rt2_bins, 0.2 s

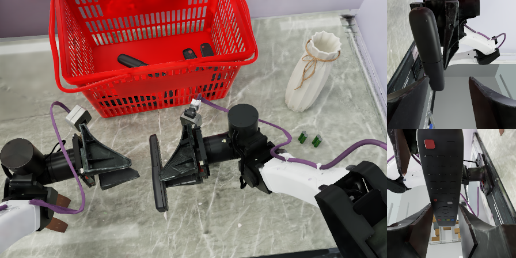R 249 57 183, -18 98 -9, -3 -9 -100, 35. L 261 127 211, 25 -97 0, 0 0 100, 60. Camera 14 0 870, 44 0 -90, -1 -100 0

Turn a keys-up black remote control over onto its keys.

0 128 128 129 129 128 129 254 128 128 128 128 128 128 90
